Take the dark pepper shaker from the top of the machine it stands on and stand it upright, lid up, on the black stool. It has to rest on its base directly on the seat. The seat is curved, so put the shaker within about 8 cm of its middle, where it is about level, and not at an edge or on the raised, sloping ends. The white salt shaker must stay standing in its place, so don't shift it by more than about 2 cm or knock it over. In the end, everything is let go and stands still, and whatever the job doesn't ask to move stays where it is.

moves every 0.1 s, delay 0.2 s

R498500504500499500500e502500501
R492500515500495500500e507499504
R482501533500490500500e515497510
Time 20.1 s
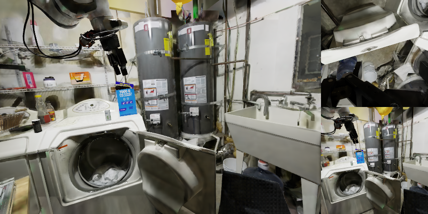C509 R461490400517595526444488582083e375411291

R469502554499484500500e524496518
R455503575499478499500e532495529
R440506591499472499500e537496541
R425511602498468498500e538498553
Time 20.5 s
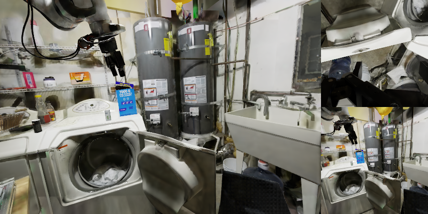C509 R454491408514595527436488576083e378410293

R407516607498464498500e534502565
R434513579498473498500e525503553
R422518579498472498500e518507560
R404522579498468496500e509512566
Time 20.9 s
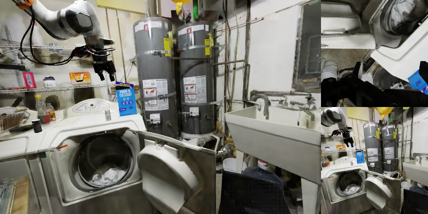C509 R427494435506595529416488553083e386410304

R370529584499463496500e499518575
R397523564499472497500e497516560
R381530558499470496500e486521563
R370536550500467495500e474527563
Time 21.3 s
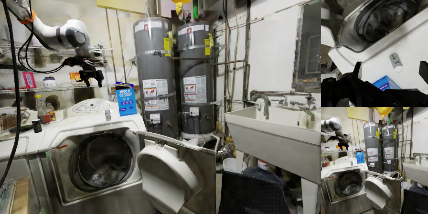C509 R395501455498596528404491525083e389412320

R404526538500475496500e478522549
R385533531501473495500e468527549
R375538522501471495500e460532547
R358543512502468494500e450537545
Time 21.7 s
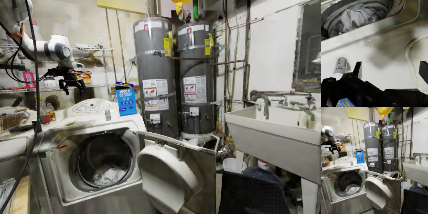C509 R356512466491596526400492496083e382418336

R394533509502476495500e460530534
R399534502502477495500e458532528
R409531498502478495500e459531523
R412530494503479496500e459531518
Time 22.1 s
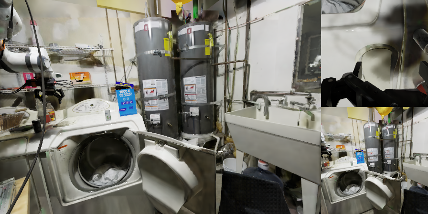C509 R317524465487597522405495469083e370426346

R421526492503482496500e462528514
R444519496503487497500e471522510
R472509504503492497500e483515507
R493501511503495498500
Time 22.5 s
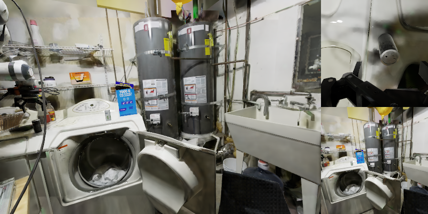C509 R290533459485597520413497451083e360433350

R504496513503497498500
R505495512502498498500
R503496509
R502497507
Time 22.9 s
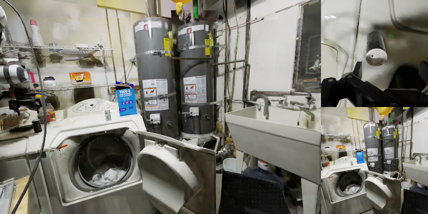C509 R285536459485597520415498448083e357436351

R502499505
R502500503
hold
hold
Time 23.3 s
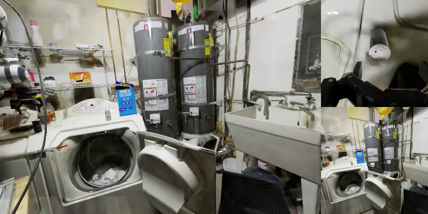C509 R285535461486597522415500447083e357436352

hold
hold
hold
hold
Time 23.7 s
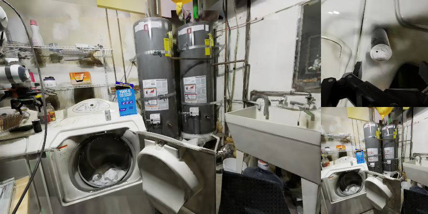C509 R285535461486597521416500446083e356436352

hold
R500508501
R501517503
R501531507
R500539511
R499541514
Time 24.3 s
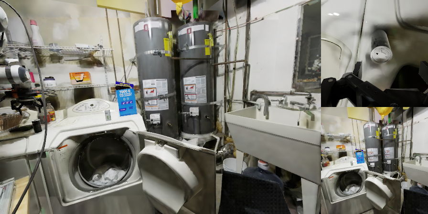C509 R286537461487597520416500446083e356437353

R497530513
R496524512
R495518511502500502500
R495515511502500502500
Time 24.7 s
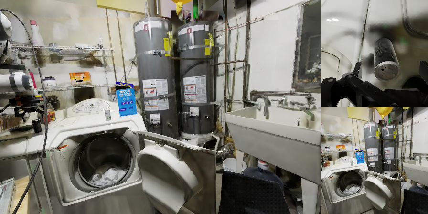C509 R287548462488597519416500446083e354442356

R495514510502500502500
R495513510503500502500
R496511509503500502500
R496510508
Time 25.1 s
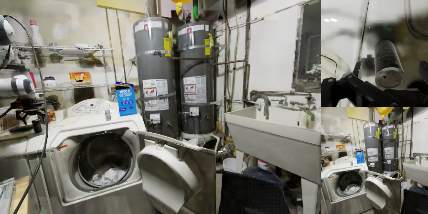C509 R286553464488597519416500446083e353446358

R497510507
R497509507
R497508507
R497505507
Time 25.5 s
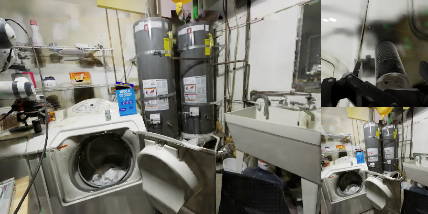C509 R285556465488597520416500446083e352448360

R497502506
R498500506
R498500505
R498500505
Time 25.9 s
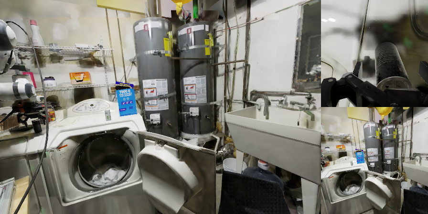C509 R285558465488597520416500446083e352449360

R499501503
R500501502
hold
hold
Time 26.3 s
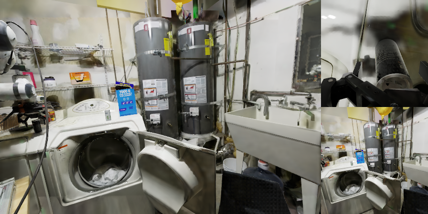C509 R284558466487597522416500446083e352449360

hold
hold
R500499499499500500460
R500499499499500500460
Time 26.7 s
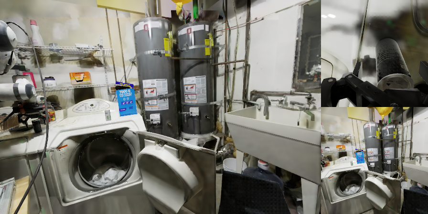C509 R284558466486597522416500446083e352449361

R500499499499500500460
R500499499499500500460
R500499499499500500460
R499499498499500500460
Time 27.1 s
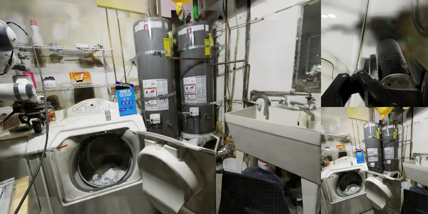C509 R285558467486597522416500446056e352449361

R499500498499500500460
R499500498499500500460
R499500498499500500460
hold
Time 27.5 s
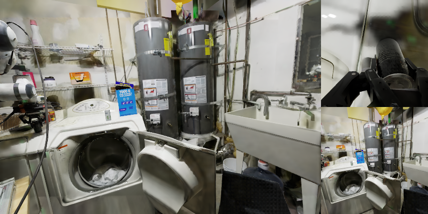C509 R285558467486597522416500446042e352449361

hold
hold
hold
R502491498
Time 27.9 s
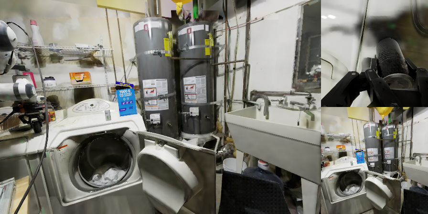C509 R284558466486597521416500446042e352449361

R503482496
R506464490
R509448485
R512436479
R516432474
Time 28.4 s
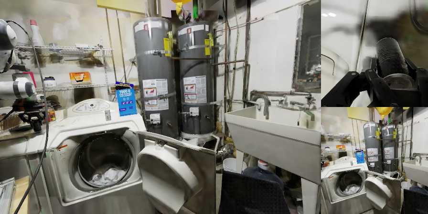C509 R284554467486597522416500446042e353447359

R516442474
R515455475
R512475479
R509490484
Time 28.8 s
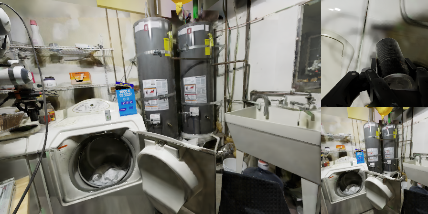C509 R286535464486597522416500446042e356438354

R507499488
R505502491
R504501492
R504499493
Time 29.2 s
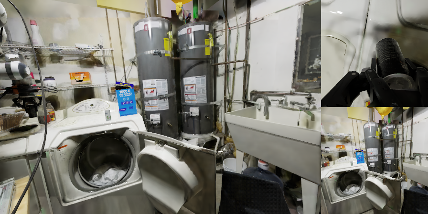C509 R288531461487597521416501446042e358434350

R503498495
R502497496
R500497498
hold
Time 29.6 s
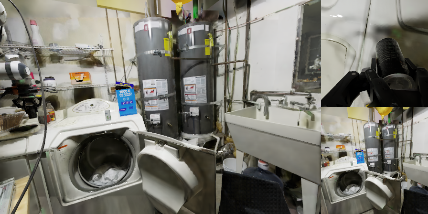C509 R289531459487597521416501446042e359433350

hold
R498502501
R499502502
R499501502
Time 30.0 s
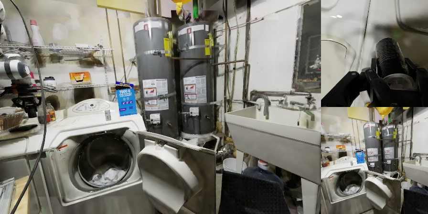C509 R289530459487597521416500447042e359432349

R499501502
R499501502
R499501502
R499501502
R504501505e500501502
R517501512500503500490e505501504
R539502523500507500490e511501507
R566503535500512500490e520500510
R594504544500516500490e528500513
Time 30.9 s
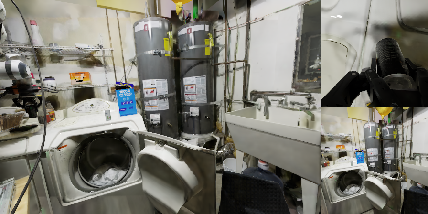C509 R291530460486597521415500447042e360432349

R620506548500520499490e536499514
R642507547500523499490e543498513
R604505530500517500490e532498508
R617505524500519500490e536497505
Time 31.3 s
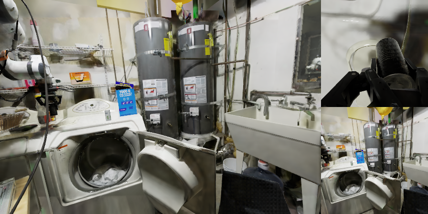C509 R320531473490597523407500462042e368432353

R634505517500523500490e541496502
R602503509500518500490e531496500
R632503503499523500490e540495498
R656503491499527500490e547495493
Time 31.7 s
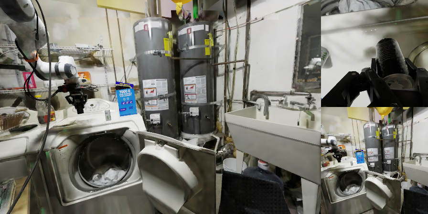C509 R360533483495597525402500482042e381432356

R620502488499521500490e536495493
R645502475500525500490e543494488
R662503457500529500490e548493482
R620501462500522500490e535493484
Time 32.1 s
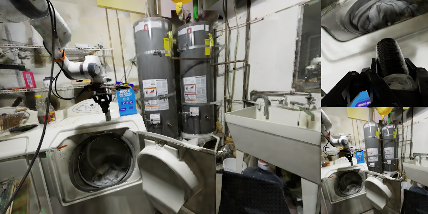C509 R404535483501597525400500506042e395432356

R640502444499526500490e541493478
R651503425499530500490e544493472
R610501439499523500490e532494477
R626502418499527500490e536493471
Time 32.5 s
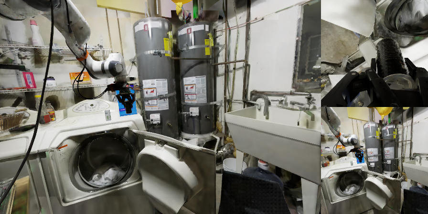C509 R450537471508597523405500532042e408431351

R630503398499529500490e536493465
R593501420500522500490e525493472
R601502399500525500490e527493466
R600503383499527500490e526493461
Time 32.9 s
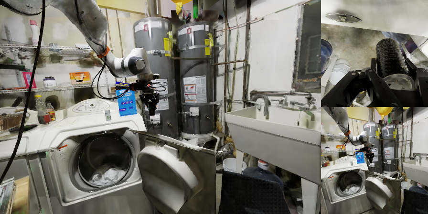C509 R493539446513597520417500557042e421431343

R570501410499521500490e518494470
R573501393499524500490e519494465
R568502383499525500490e517494462
R567502366499527500490e516494457
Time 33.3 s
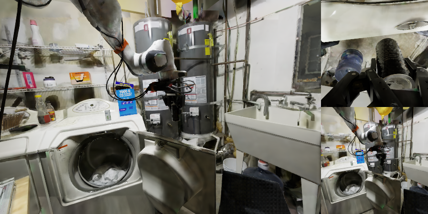C509 R524540413517597515434500575042e430430333

R546501399499521500490e510494467
R537501401499520500490e507494468
R528500408499518500490e504494470
R523500406499519500490e503494470
